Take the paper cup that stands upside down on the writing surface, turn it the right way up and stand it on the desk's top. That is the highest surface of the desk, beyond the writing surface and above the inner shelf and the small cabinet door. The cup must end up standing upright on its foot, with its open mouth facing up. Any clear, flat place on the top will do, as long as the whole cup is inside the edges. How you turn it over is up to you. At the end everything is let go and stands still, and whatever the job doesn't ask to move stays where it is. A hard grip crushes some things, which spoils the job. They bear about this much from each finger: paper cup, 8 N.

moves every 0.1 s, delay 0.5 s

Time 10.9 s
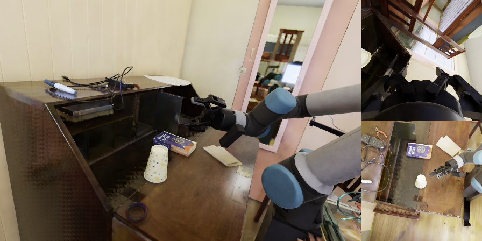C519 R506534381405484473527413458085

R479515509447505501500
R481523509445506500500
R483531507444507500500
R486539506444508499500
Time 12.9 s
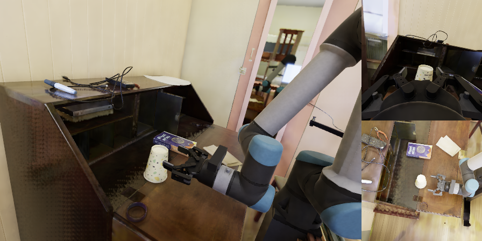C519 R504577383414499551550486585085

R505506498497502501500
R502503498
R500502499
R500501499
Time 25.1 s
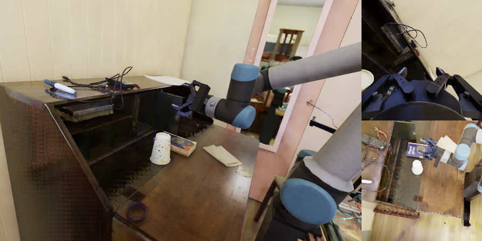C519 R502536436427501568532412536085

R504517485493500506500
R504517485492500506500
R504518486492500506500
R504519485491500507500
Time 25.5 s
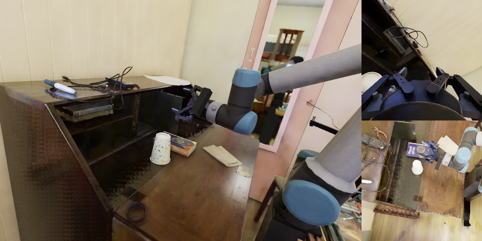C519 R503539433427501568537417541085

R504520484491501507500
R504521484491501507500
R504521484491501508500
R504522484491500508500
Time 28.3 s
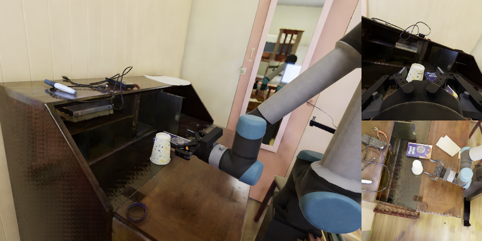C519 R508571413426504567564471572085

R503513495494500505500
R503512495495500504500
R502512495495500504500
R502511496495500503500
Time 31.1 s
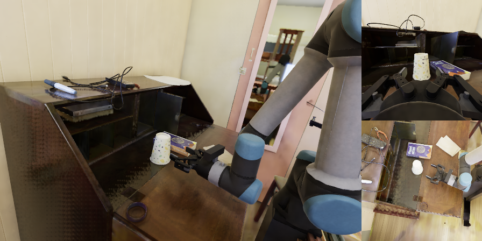C519 R510585409426505567567499574085

R487501510
R459502533
R433504557
R428505566
R442504555
R462503538
R479502522
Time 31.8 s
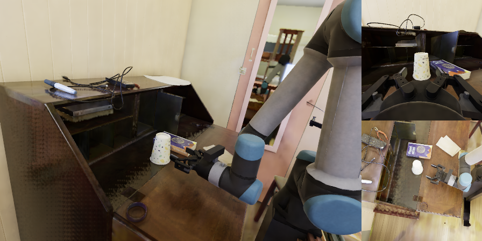C519 R508585409426505567567500574085

R490501512
R495500507
R498499504
R499499503
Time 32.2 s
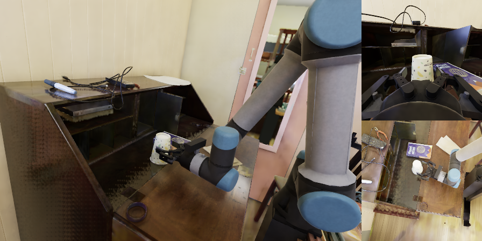C519 R493586423426505567567500574085

hold
hold
hold
hold
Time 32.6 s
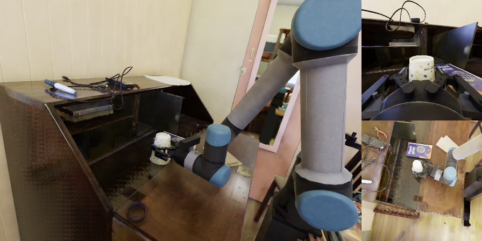C519 R490587425426505567567500574085

hold
R500500499500500500486
R500501499500500500486
R500501499500500500486
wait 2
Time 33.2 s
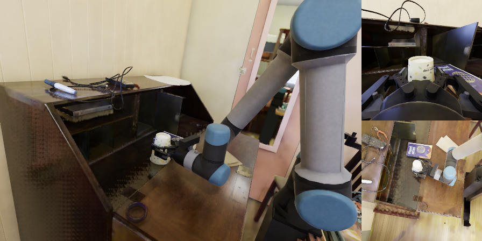C519 R490586426426505567567500574085

hold
hold
R500504499
R500507500
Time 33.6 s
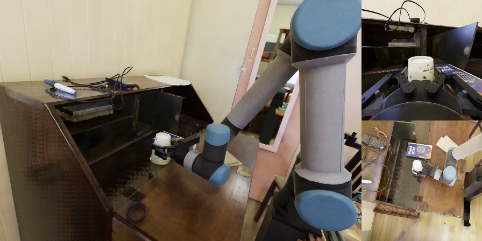C519 R490586426426505567567500574071

R500509500
R500509500
R500509500
R500509500
R501508500
R501507500
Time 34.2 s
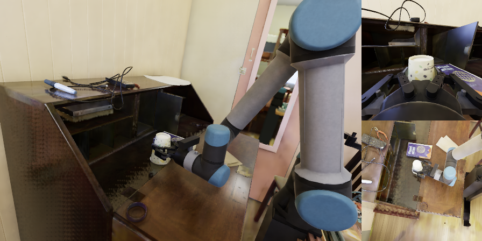C519 R490588426426505567567500574071

R501506499
R502506499
R502501499
R502496499
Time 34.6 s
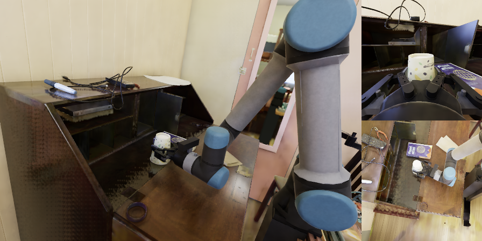C519 R490589426426504567567500574071

R502491499
R501485499
R500486500
R500489500
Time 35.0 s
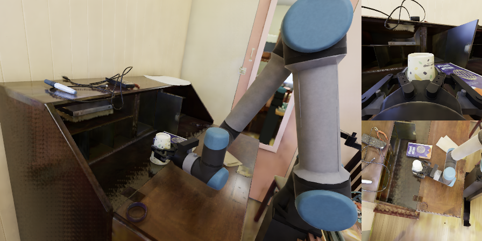C519 R490589426426504567567500574071

R499492500
R499495501
R499496501
R499496501
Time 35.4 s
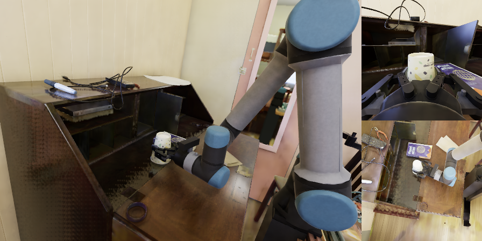C519 R490588426426505567567499574071

R499496501
R499497501
R499498501
hold
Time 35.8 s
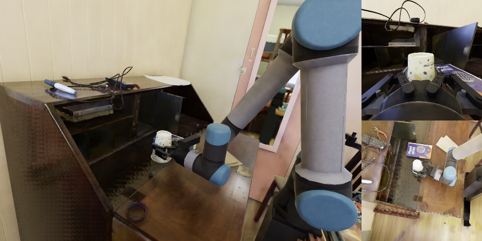C519 R491586426426506567567499574071

hold
hold
hold
hold
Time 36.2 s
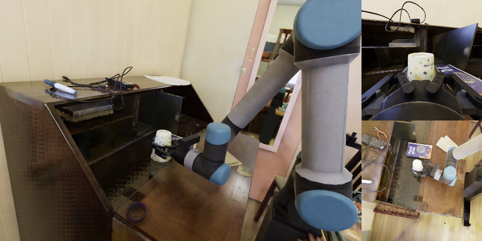C519 R490585426426505567567500574071

R500500501
R499497504502500498500
R497492508505499495500
R496485514509499492500
R494477520514498489500
R493469526518498485500
R493461531521498483500
R493455535525498480500
R495448539527498478500
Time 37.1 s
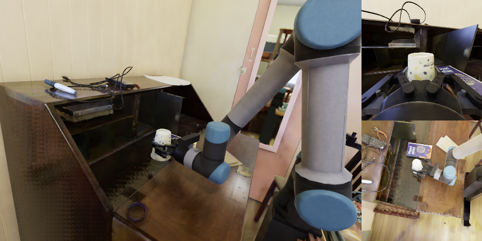C519 R490584427426505567567496574071

R497443541530498476500
R501438543532498474500
R504434543534498473500
R508431542535498472500
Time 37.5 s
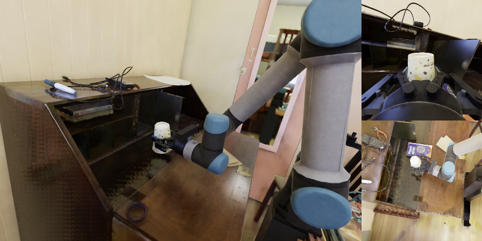C519 R488578433426505567565480574071

R512429540535498472500
R515428537535498472500
R519429534534499472500
R521431530534499473500
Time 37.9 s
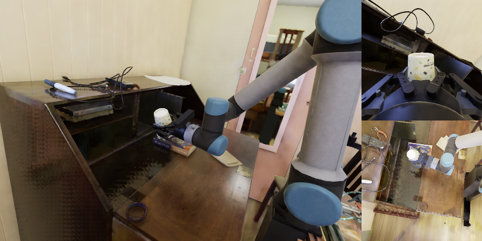C519 R487565442425503566557451566071

R522433525532499474500
R523437521530499476500
R522442517528499478500
R521449513525499481500
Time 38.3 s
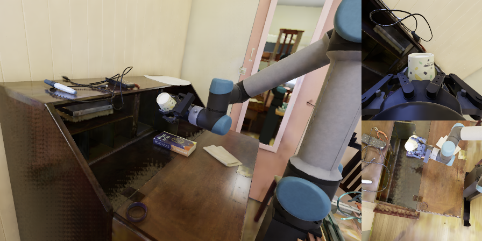C519 R490546454425501566538419545071

R519457509521500483500
R516465506517500487500
R511475504512500490500
R507484502508500494500
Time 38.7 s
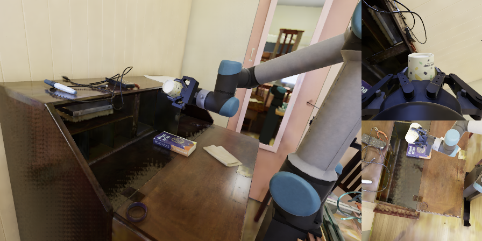C519 R495532459424500566521405525071

R504490501504500497500
R502495500
R501497500
hold
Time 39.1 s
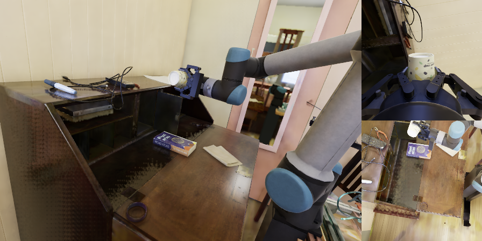C519 R500521462424499565506400505071

hold
hold
hold
hold
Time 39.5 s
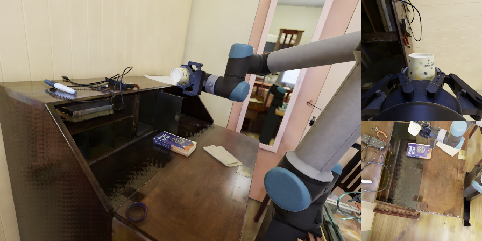C519 R501519463424499565503400502071

R499499501501499499500
R496498505503499497500
R491497510506498495500
R485495517510497492500
R479494525515496489500
R474492532519495486500
R469492539523494483500
R465492545527493481500
R463493551530493479500
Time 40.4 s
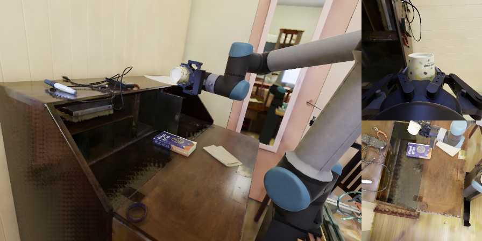C519 R500518463424499564501400499071

R461495555533492478500
R460498559536492477500
R460501562538492477500
R461505563540492477500
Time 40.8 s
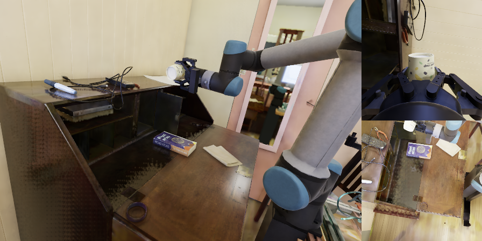C519 R494515470421498561490402484071

R462508564541492477500
R465512564541492478500
R468515562540492479500
R471518560539492481500
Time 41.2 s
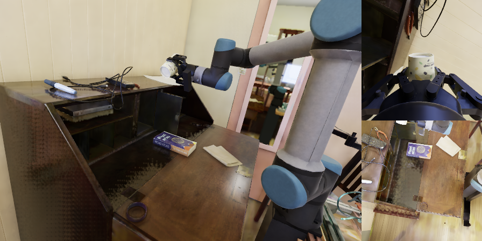C519 R485513483417497555475413458071

R474520556538492482500
R477522552536493484500
R481522547533494486500
R484522542529495488500
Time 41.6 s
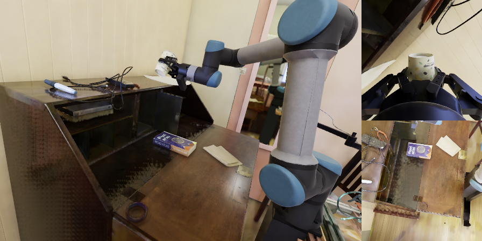C519 R476514498412496548465438430071

R487520535525496490500
R490518528520496492500
R493515520515497494500
R496511513509498496500
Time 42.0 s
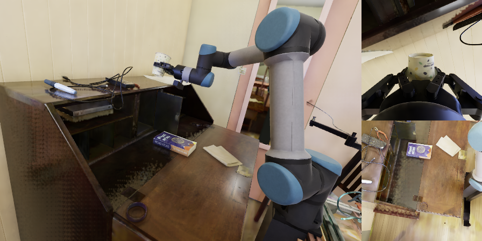C519 R469517512409495540463470412071

R498508508505499498500
R499506505
R499506503
R499505502
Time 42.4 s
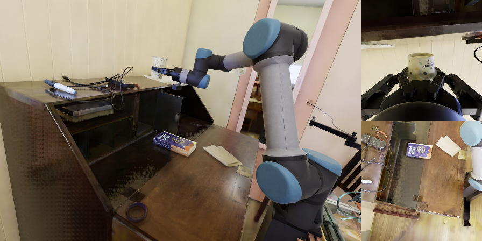C519 R466522521407495535465495406071

R499504501
R500503501
hold
hold
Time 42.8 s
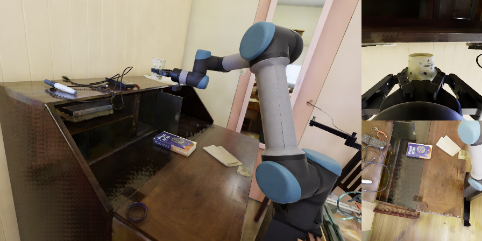C519 R465523523406495534466500406071

hold
hold
R500502499
R500504499
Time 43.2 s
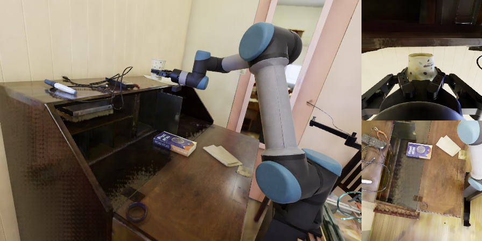C519 R465524523406495534466500406071

R500506499
R500507500
R500507500
R500507500
R500506500
R500506499
R500506499
R500506499
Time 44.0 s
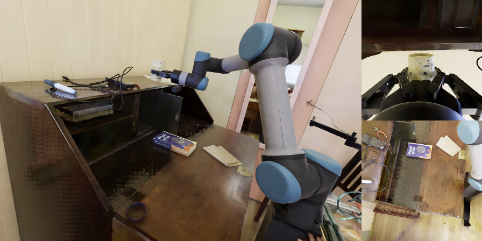C519 R465525523406495534466500406071

R500506500
R500506500
R500506500
R500506500
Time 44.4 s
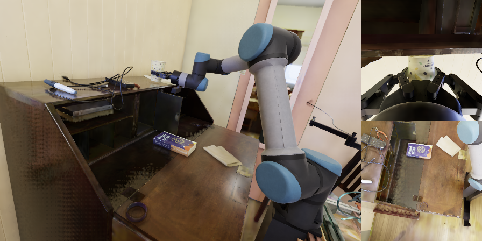C519 R465526523406494534466500406071

R500505499
R500504499
R500504499
R500505499
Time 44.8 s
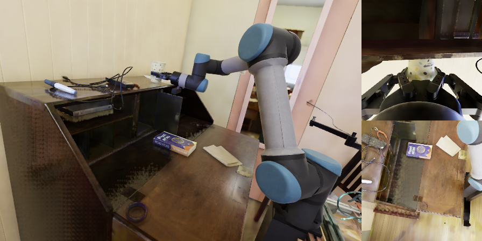C519 R465527523406494534466500406071

R500505500
R500504500
R500503500
R500502500
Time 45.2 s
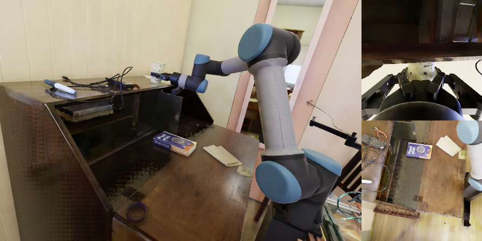C519 R465528523406494534466500406071

R500502500
R500502500
R500502500
R500502500
